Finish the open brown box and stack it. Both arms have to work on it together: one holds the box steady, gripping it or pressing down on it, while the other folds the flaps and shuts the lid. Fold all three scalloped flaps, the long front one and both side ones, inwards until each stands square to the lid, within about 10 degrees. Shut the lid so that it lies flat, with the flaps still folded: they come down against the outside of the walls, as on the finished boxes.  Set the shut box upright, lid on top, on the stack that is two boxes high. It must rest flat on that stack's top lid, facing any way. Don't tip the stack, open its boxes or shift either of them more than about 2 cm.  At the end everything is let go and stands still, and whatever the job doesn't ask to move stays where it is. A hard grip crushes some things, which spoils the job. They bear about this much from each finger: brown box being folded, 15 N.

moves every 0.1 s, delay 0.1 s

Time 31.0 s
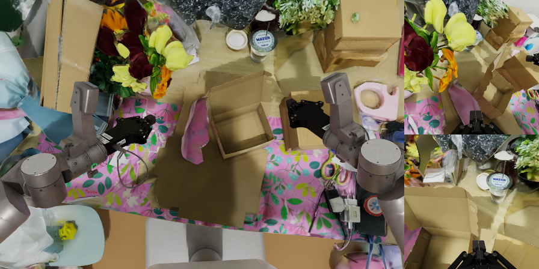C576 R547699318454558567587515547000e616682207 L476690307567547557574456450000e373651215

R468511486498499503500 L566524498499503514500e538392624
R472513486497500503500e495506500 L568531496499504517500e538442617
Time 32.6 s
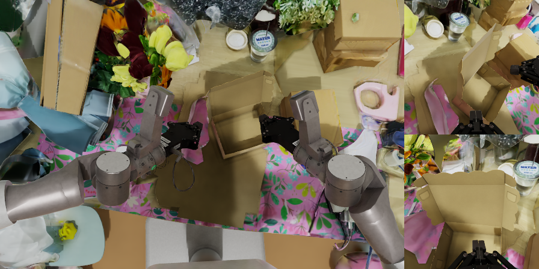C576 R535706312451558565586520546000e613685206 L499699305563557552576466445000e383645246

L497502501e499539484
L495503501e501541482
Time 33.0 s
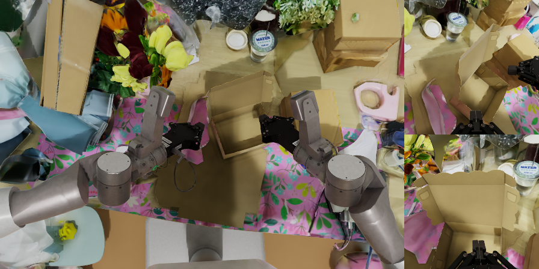C576 R535706312451558565586520546000e613685206 L500699305564557552576465445000e383656242

L495501503e509549477
L494501503e512552475
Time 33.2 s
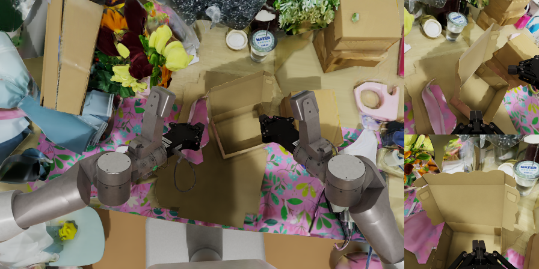C576 R535706312451558565586520546000e613685206 L500699305564557552576466445000e384662240

L494502503e515553474
L493502503e518552473
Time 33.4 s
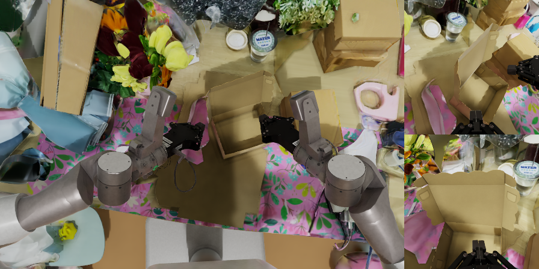C576 R535706312451558565586520546000e613685206 L500699305564557552576466445000e386668238

L493502503e521550473
L492502503e519541476
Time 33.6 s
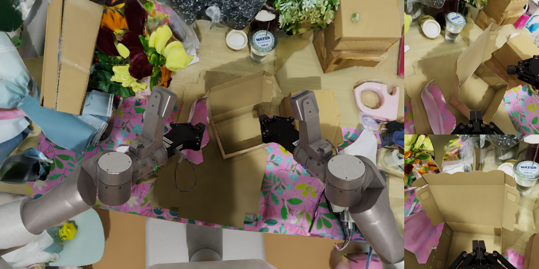C576 R535706312451558565586520546000e613685206 L500699305564557552576466444000e389675235

L492502503
L492503503
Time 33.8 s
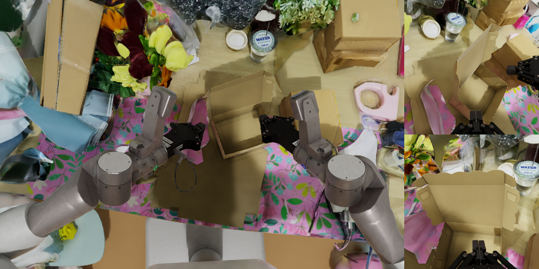C576 R535706312451558565586520546000e613685206 L500699305564557552576465445000e390679233

L494502502
L496502501
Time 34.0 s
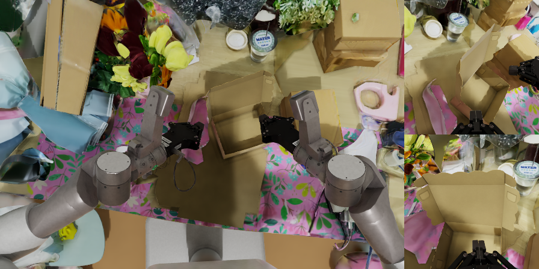C576 R535706312451558565586520546000e613685206 L499699305563557552576465446000e391680232

L497500502
L498500501
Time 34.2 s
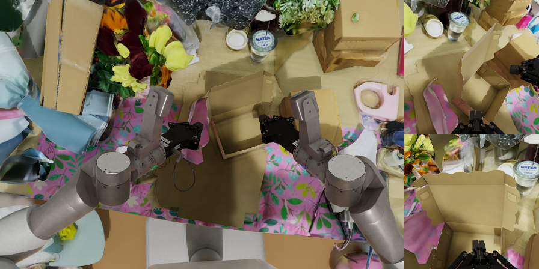C576 R535706312451558565586520546000e613685206 L499699305563557552577466446000e392682231

hold
hold
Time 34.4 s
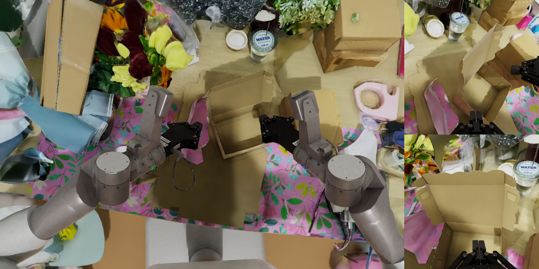C576 R535706312451558565586520546000e613685206 L499699305563558553577466446000e392682230

hold
hold
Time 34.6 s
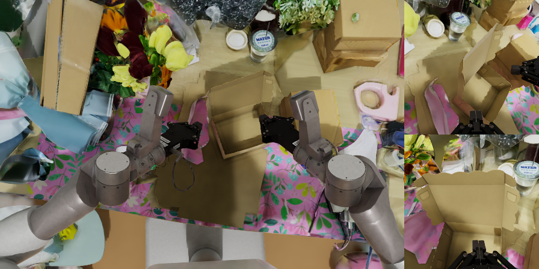C576 R535706312451558565586520546000e613685206 L499699305563558553577466446000e392682230

hold
R500506498500499499500 L510507498500501504500
R500512495500498498500 L521515496500501507500
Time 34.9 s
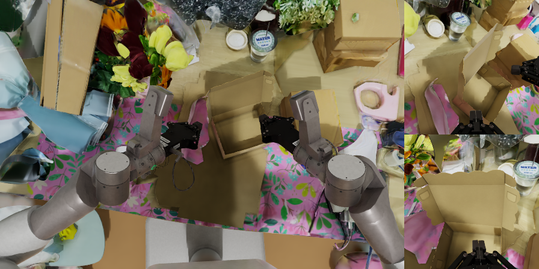C576 R535706312451558566586520546000e614684206 L499701306561559553578468446000e394684232

R500520491499497496500 L533521494500502509500
R501524489499496495500 L537526493499502512500
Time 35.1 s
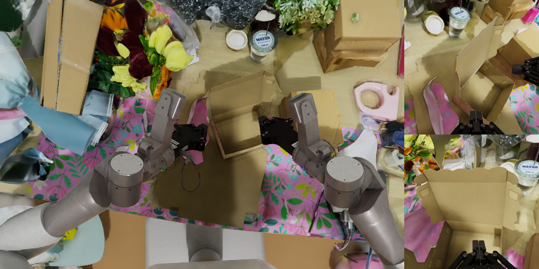C576 R535709311452559565586518548000e615683205 L505705305556563553580474446000e401687236

R500525489499494493500 L538528492499502513500
R501526489499493490500 L537529493499502513500
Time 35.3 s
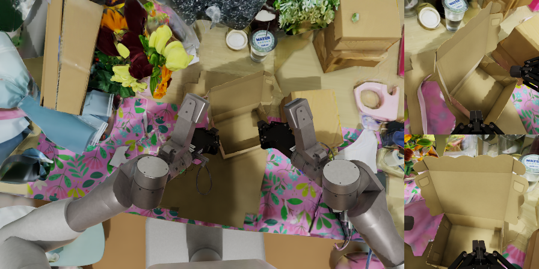C576 R535714309452561563585514551000e616681205 L512711303550569553582482446000e410691241

R501524492500493491500 L527529494499502510500
R500522494500494493500 L518528495499501507500
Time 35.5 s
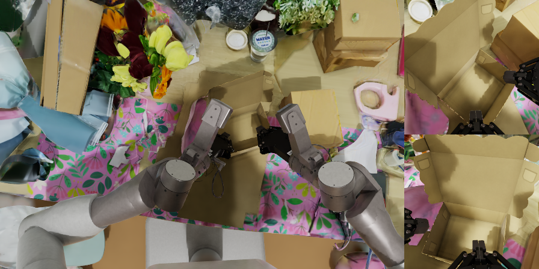C576 R535718307453564560583508556000e618679206 L518717302546572552582488445000e417693244

R501520496500496495500 L506526497500500504500
R501518498500498497500 L502523497
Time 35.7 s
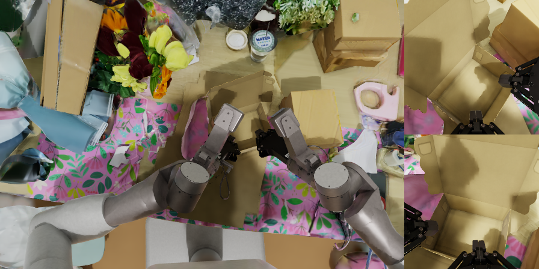C576 R535722306453566559581505558000e619678207 L520721302543573553583491445000e419694244

R502513497 L498517495
R501507496 L496510494
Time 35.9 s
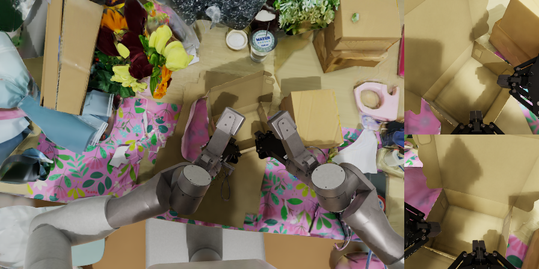C576 R535724306454566559581504558000e619678207 L519725301543574552583491445000e418695243

R501504493499498500500 L496504493499501500500
R501503490 L495501492
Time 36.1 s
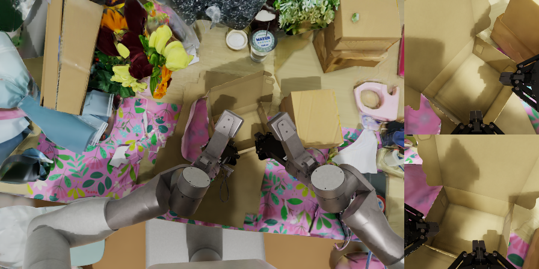C576 R535725305453566558580505559000e619677206 L518726300543574552583491445000e417695242

R499501487500496500500 L494500492500503499500
R495501485500494501500 L493500493501504499500
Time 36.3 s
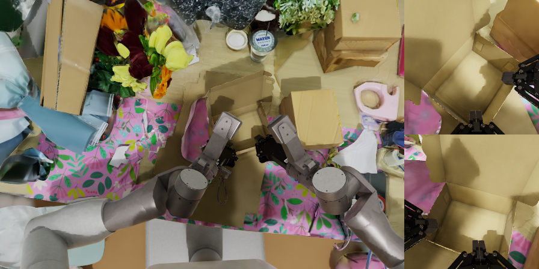C576 R534725302451566557579505561000e621675206 L518726298544573551582490443000e415694241

R494501484500492501500 L490501494501504500500
R493501483500491502500 L490500493500505500500
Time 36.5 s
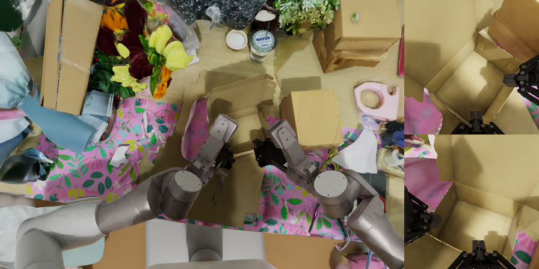C576 R533725299447565555575506565000e622672205 L516726297546573551580490441000e412693240

R492502483501489502500 L488500495501505500500
R491502483501488502500 L487499497501504499500
